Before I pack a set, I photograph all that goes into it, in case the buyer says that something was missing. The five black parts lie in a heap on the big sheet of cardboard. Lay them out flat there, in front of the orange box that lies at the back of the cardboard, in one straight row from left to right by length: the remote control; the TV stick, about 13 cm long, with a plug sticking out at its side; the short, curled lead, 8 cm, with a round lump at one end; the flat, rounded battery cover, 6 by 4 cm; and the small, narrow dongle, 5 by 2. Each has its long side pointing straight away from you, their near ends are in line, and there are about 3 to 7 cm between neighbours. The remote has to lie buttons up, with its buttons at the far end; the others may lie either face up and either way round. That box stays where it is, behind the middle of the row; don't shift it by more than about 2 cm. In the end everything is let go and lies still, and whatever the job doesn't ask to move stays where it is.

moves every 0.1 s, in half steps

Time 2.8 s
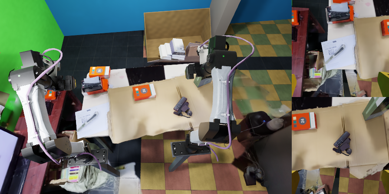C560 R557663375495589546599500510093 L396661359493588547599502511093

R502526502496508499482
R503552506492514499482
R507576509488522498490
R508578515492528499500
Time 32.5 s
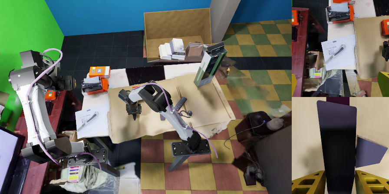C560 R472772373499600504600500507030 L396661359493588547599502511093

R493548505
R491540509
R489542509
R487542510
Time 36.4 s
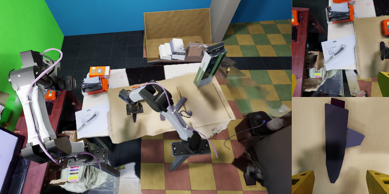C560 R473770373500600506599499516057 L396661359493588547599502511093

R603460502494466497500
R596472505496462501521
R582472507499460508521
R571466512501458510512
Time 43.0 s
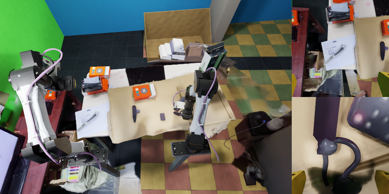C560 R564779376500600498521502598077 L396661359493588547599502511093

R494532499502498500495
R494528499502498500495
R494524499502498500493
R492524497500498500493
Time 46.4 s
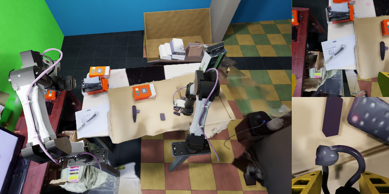C560 R563771376500600499520501598038 L396661359493588547599502511093

R502490500
hold
hold
hold
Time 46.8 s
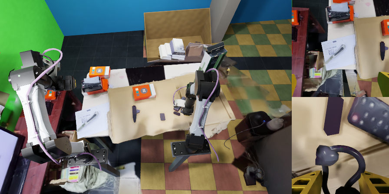C560 R563770376500600499520501598038 L396661359493588547599502511093

R504500503
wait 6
R476500501500514500500
R449500501500528500500
R426500498500544500500
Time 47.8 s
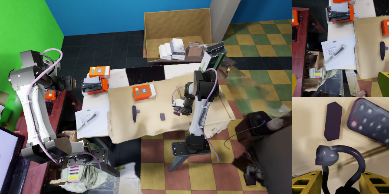C560 R561770376500600499524501597038 L396661359493588547599502511093

R410500496500552500500
R410500496500562500500
R413498500502566500500
R413498500502570500500
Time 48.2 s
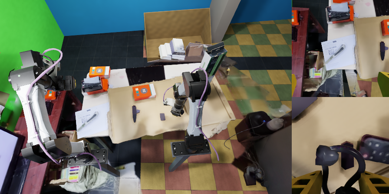C560 R544770374500600498546502589038 L396661359493588547599502511093

R413498500502570500500
R411498504502572500500
R410498508502572500500
R408500510502572500500
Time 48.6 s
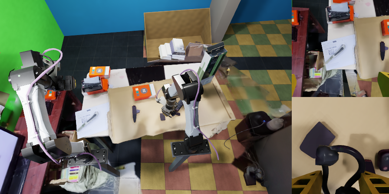C560 R530769374500600500570500572038 L396661359493588547599502511093

R409504504500572500500
R411508498498570500500
R414514492494570499500
R417520489492570497500
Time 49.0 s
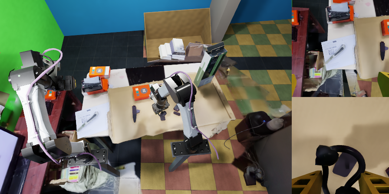C560 R516767375499600502586500552038 L396661359493588547599502511093

R415522488492570497500
R421530487494568497500
R435538489494562497500
R455540490494552497500
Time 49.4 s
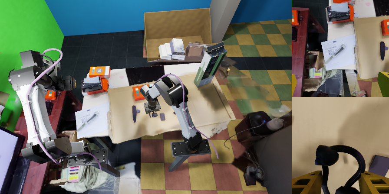C560 R501769374499600502597501523038 L396661359493588547599502511093

R475548493495540495500
R485550494495530495500
R488550496496522497500
R490546499496516497500
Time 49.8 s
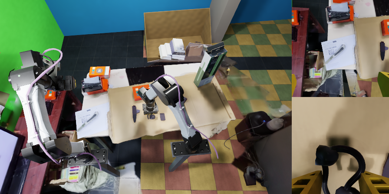C560 R499773373501600499600500510038 L396661359493588547599502511093

R490540501500510500500
R487534506
R487534506
R487536506
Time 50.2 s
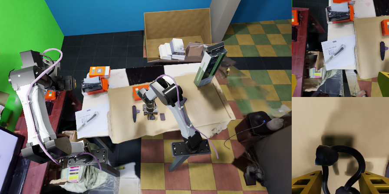C560 R500775373501600498600499506038 L396661359493588547599502511093

R489538507
R487538506
R487534508
R487532510
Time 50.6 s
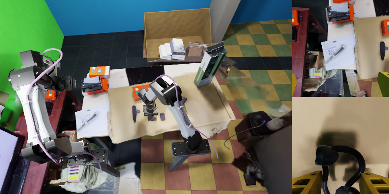C560 R500778372502600498600498506038 L396661359493588547599502511093

R485528510
R485526510
R487524510
R487524508
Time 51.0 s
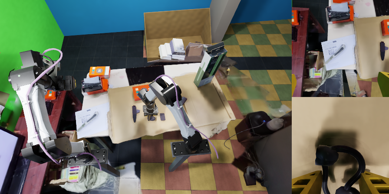C560 R500778372502600498600499506038 L396661359493588547599502511093

R487524508
R489520505
R494512503
R496504503
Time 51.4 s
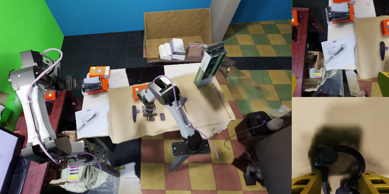C560 R498781373501600499600499506038 L396661359493588547599502511093

R497500504
hold
hold
hold
hold
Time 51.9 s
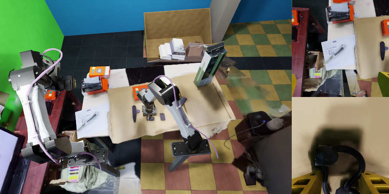C560 R498781374500600500600500505038 L396661359493588547599502511093

R502500498498500498528
R502500498498500498528
R502500498498500498517
R505502495
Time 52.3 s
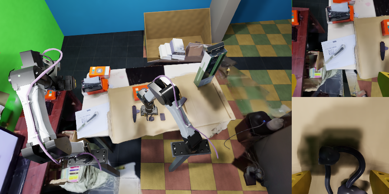C560 R497781374500600500600500505065 L396661359493588547599502511093

R505502493
R505502493
R505494495
R505486495
R505474495
R503462496
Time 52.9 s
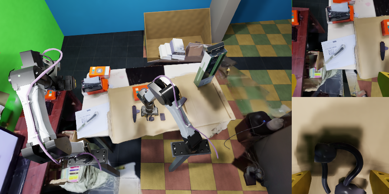C560 R498781373501600498600499505065 L396661359493588547599502511093

R500444500
R497426504
R513408508503504504500
R533402511505506505500
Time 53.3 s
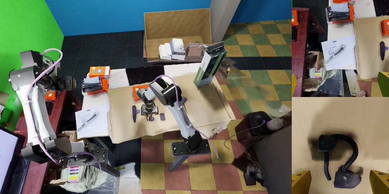C560 R498775373501600498600499505065 L396661359493588547599502511093

R566424505502512502500
R590448506500514500500
R604468506500516500500
R602476506502514500516
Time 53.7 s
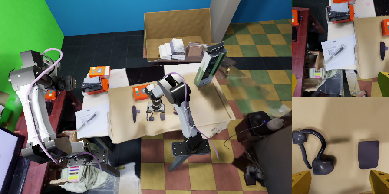C560 R512769372502600495600497495068 L396661359493588547599502511093

R593474513506510503516
R583474525509510505509
R555474530513504506500
R557476530513504506500
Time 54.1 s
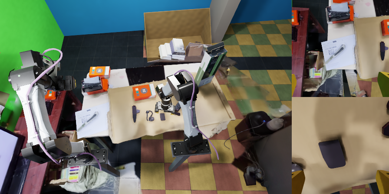C560 R525769372503600493599496487080 L396661359493588547599502511093

R563478527513504506500
R575478526513506506500
R561478526514506504500
R551478527514502504500
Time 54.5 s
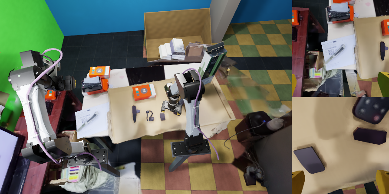C560 R536769373502600492598497480080 L396661359493588547599502511093

R543478526516500504500
R545478524514502504500
R547476523514504502500
R535476523514502502500
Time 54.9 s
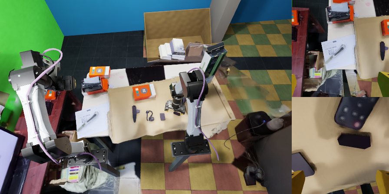C560 R541769374501600492597497477080 L396661359493588547599502511093

R527478522514498502500
R523478521514498502500
R526478520514500502500
R526478520512500502500
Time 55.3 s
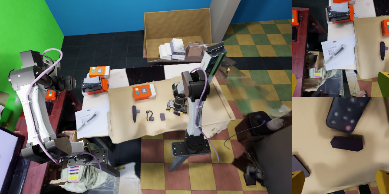C560 R544769374500600493597498476080 L396661359493588547599502511093

R526478520512500502500
R526478520512500502500
R520478519512498502500
R514478518512498502500
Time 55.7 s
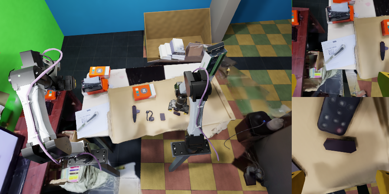C560 R547769374500600493597498474080 L396661359493588547599502511093

R508478517512498500500
R508478517512498500500
R508478517512498500500
R507478519512498502500
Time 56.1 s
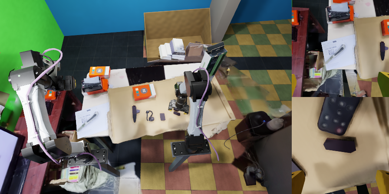C560 R547769374500600493597498475080 L396661359493588547599502511093

R506482517512498502500
R504490513508498501500
R503498504
hold
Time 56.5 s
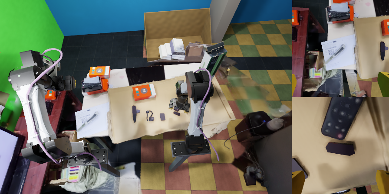C560 R548766377500600498597500476080 L396661359493588547599502511093

hold
hold
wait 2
R500520498
R501542496
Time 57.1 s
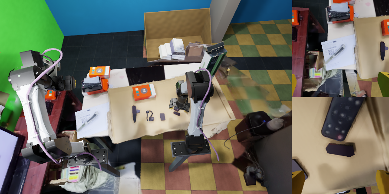C560 R548766377500600499597500476080 L396661359493588547599502511093

R501554496
R501564490
R502558486
R501550490
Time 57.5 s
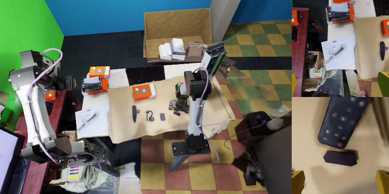C560 R548773377500600500597500476080 L396661359493588547599502511093

R501544492
R501540490
R501538490
R501534490
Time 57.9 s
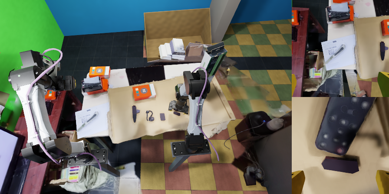C560 R548776378499600501597501476080 L396661359493588547599502511093

R499534490
R499534490
R501534492
R501534492
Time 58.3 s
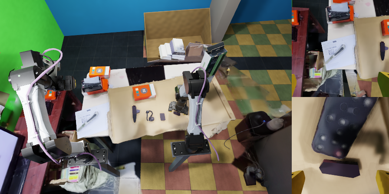C560 R548778377500600500597501476080 L396661359493588547599502511093

R501532492
R501530494
R501526496
R501524496
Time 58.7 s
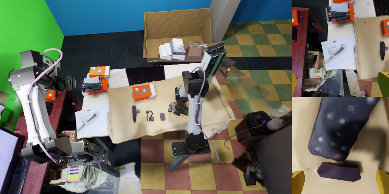C560 R548780377500600500597501476080 L396661359493588547599502511093

R501522496496500499495
R501520496496500499495
R501520496496500499493
R501520496496500499493
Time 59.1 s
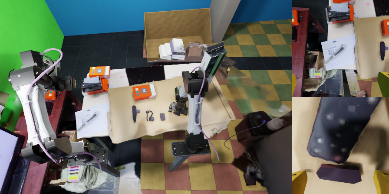C560 R548781377500600500597500476073 L396661359493588547599502511093

R499516496496500499493
R500508500498500500493
R500504502500500500493
R500504502500500500493
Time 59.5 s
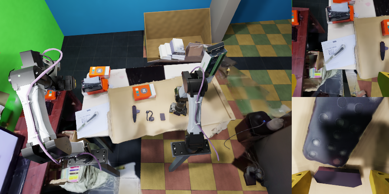C560 R548782377500600499597500476063 L396661359493588547599502511093

R498504498500500500493
R499504496498500500493
R499504494498500500493
R499504494498500500493
